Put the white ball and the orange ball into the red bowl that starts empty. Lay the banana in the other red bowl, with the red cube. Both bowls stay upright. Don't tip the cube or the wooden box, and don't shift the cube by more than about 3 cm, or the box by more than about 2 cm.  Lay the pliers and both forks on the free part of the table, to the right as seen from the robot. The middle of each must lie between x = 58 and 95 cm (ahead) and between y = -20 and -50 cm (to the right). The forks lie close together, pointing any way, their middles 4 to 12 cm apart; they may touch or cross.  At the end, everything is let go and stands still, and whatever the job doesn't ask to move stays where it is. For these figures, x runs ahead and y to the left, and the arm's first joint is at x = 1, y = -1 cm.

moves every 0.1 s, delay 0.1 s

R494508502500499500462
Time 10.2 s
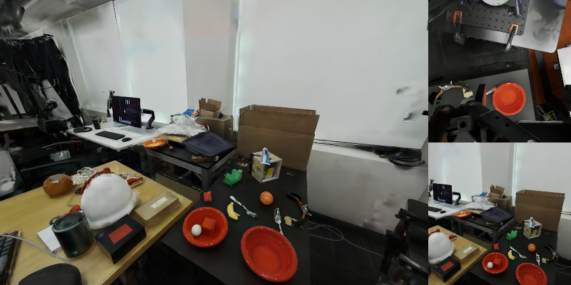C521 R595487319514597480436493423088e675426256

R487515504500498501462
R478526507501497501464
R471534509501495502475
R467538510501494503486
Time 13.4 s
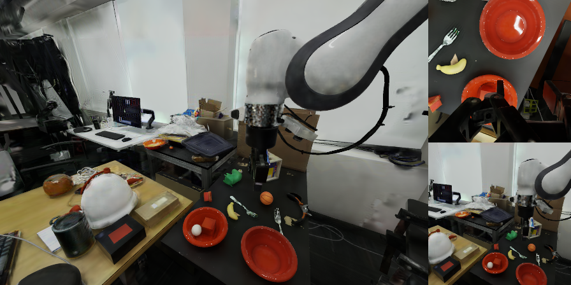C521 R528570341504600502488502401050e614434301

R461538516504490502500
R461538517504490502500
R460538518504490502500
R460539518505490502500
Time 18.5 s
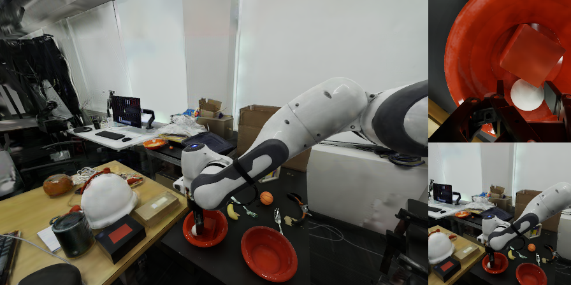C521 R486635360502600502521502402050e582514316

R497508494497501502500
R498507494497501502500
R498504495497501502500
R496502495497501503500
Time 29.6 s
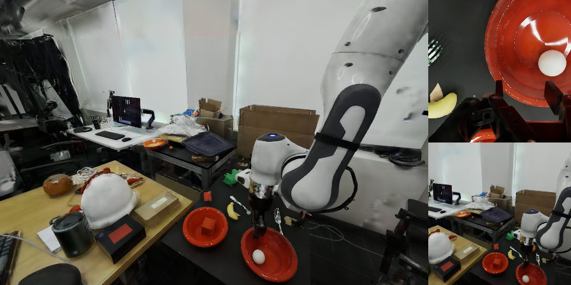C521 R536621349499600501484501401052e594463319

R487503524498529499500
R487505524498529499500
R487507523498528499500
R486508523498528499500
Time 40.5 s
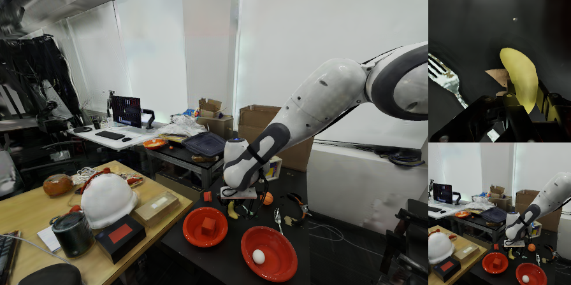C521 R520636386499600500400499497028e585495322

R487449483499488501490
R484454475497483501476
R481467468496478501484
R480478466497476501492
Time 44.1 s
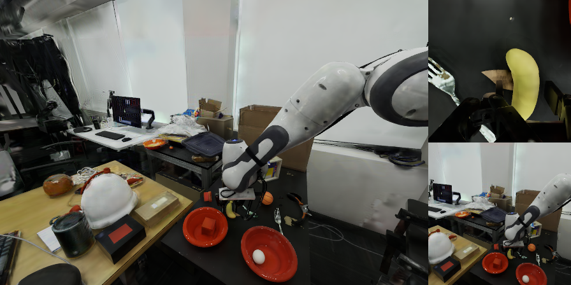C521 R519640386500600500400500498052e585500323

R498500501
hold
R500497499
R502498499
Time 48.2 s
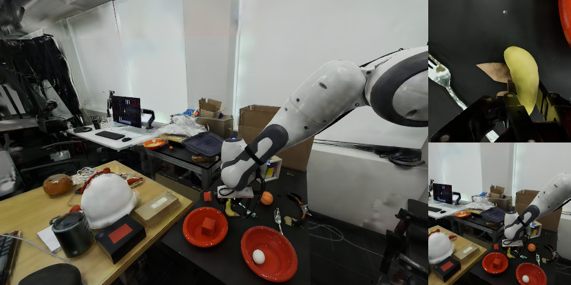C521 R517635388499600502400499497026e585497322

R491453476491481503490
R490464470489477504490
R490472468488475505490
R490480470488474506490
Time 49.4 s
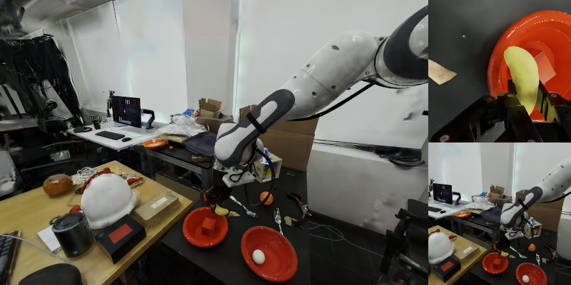C521 R502620367485596476427473437026e591487328

R476497478492475513490
R473502477493476513490
R471506476493477513490
R477505484494484510490
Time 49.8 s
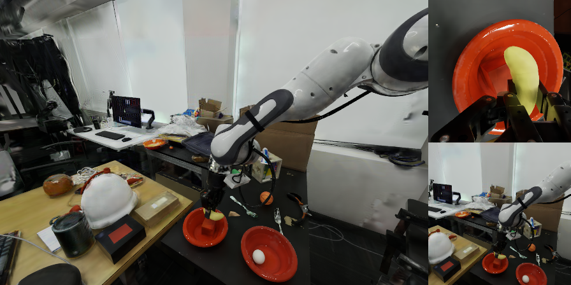C521 R495620358482593467447462424026e592491330

R480510487496490507490
R483512491497495504490
R485512492497497503490
R486510494498497502490
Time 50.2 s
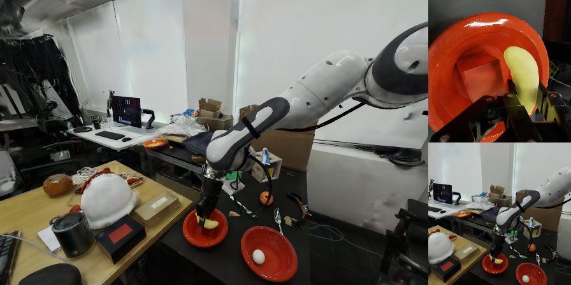C521 R491624353480591464454458421026e591497330

R488509496498498502490
R489508498
R491507500
R492507500
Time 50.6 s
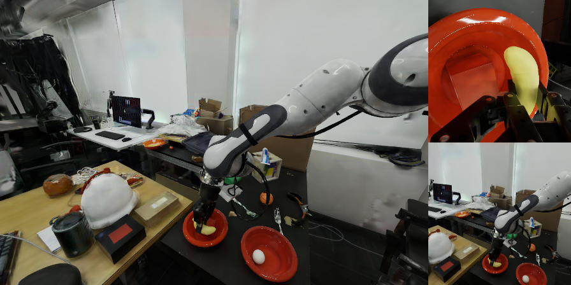C521 R489627351479591463455458421026e589501329

R493505501
R495504500
R496504500
R497503500
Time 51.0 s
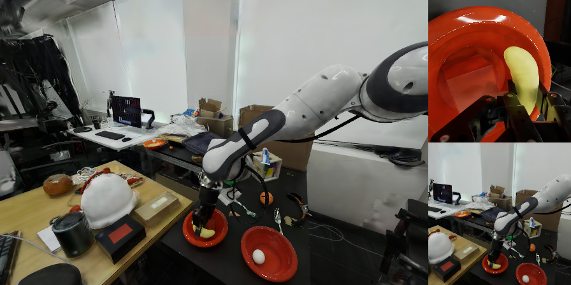C521 R488630349479590463455457421026e589503328

R496501501
R496500502
R495498503
R495498504
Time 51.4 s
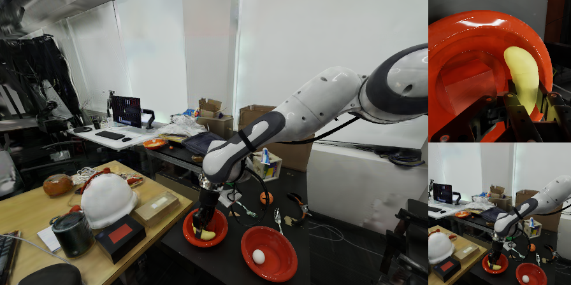C521 R489631349480590462455457421026e589504328

R495498504
R495498504
R496498503
R498499502
hold
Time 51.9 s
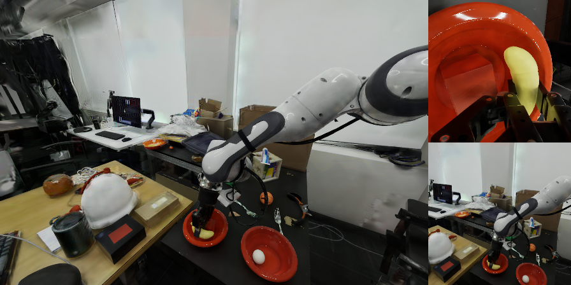C521 R487630350478590463456457421026e589505328

hold
R502499500
R502499500
R502499500
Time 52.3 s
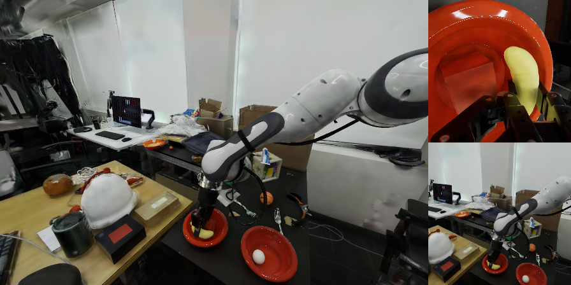C521 R487630350479590462457456421026e589505328

hold
hold
hold
hold
R501499499500500500514
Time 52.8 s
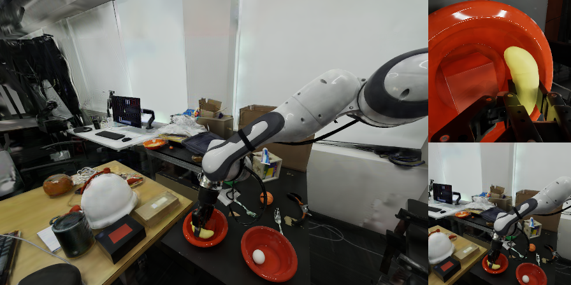C521 R487630350478590462457456421026e589505328

R501499499500500500508
R501499499500500500508
hold
hold
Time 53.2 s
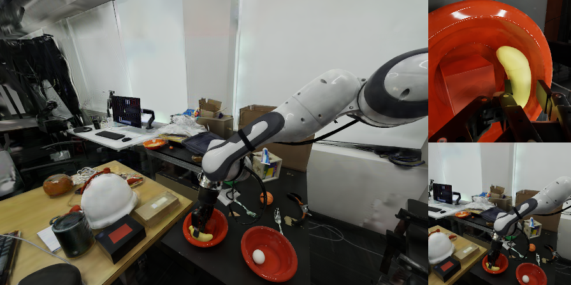C521 R487630350478590462457456421034e589505328

hold
R501490500
R501481500
R508470506501500499500
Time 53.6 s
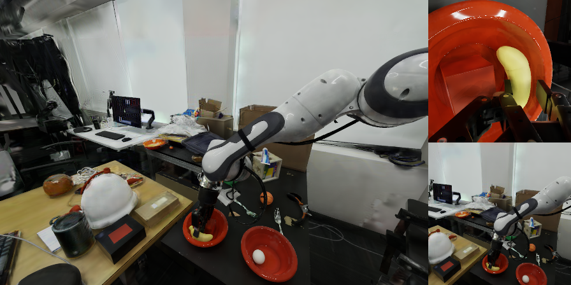C521 R487629350478590461457456422034e589504329

R514462512
R525465519503503496500
R533471524504505494500
R540481527505507492500
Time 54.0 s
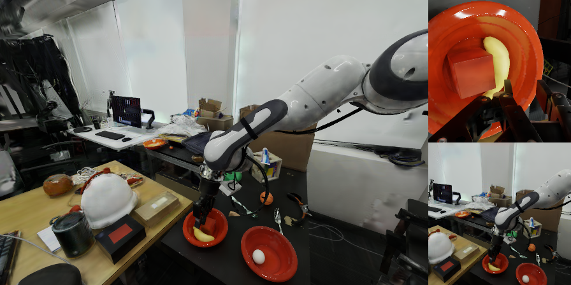C521 R490621355479590463456457421034e591496330

R542489529506509491500
R541494530508511491500
R539497530509513491500
R537497531510514491500
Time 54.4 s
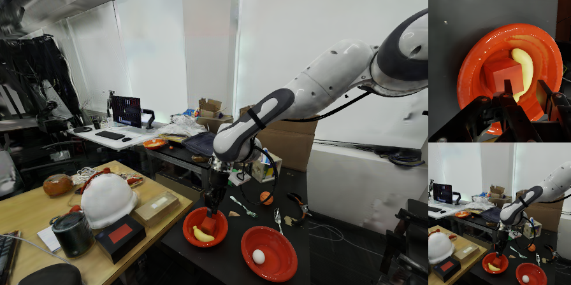C521 R502619363483593468447464423034e594488332

R537496531511514490500
R536495532511514491500
R534495532512514491500
R533495532512514491500
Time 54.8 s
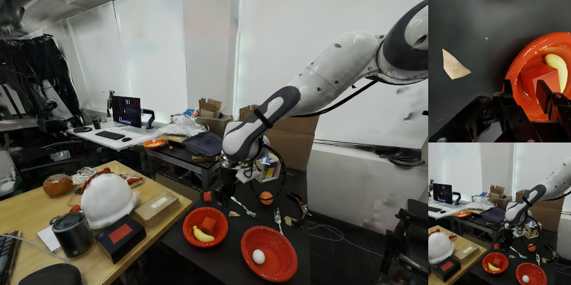C521 R513620373488597477436475427034e595483332

R533495532513514492500
R532494532513514492500
R532494532512514493500
R529493530511512494500
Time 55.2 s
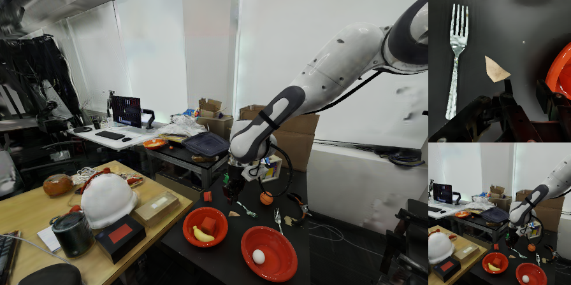C521 R524621382494599487426487434034e596480331

R525493527510511496500
R520493523509509497500
R511493515508507498500
R507492513507506498500
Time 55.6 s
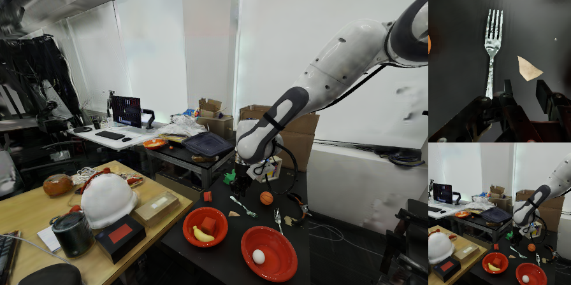C521 R532621389498600493421494439034e596478331

R505492511506505499500
R504492511506504499500
R504493512506504499500
R504493511506504499500
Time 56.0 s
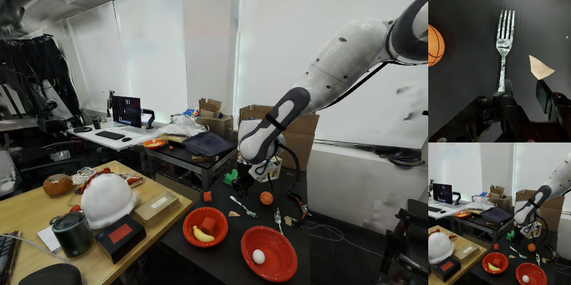C521 R535621391499600495420496441034e596477330

R503493511505504499500
R503493510505504500500
R502492510505504500500
R500492508505503500500
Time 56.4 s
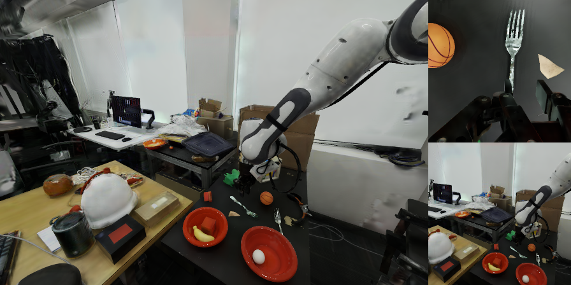C521 R537621393500600496419498442034e596477330

R497492506504503500500
R495492504504502500500
R495493504504502500500
R495493504504502500500
R495493504504502501500
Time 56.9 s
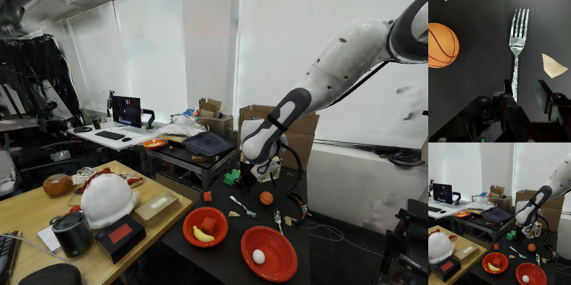C521 R538620394500600497418499442034e596477330

R496494503503502501500
R498495501
R500497501
hold
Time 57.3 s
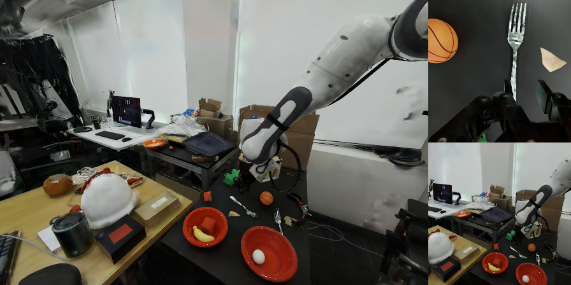C521 R537619394500600500417500444034e596476329

hold
hold
hold
hold
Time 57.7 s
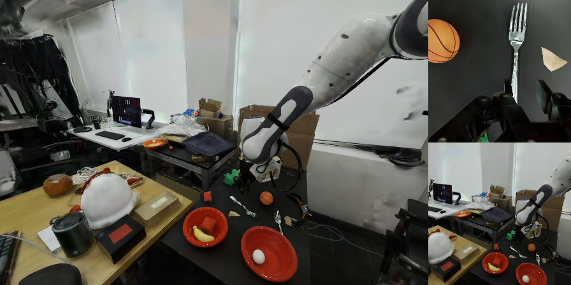C521 R537619395500600500417500444034e595476329

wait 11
R497510502
R496519503
R495532503
R495540504
R494536505
R494535506
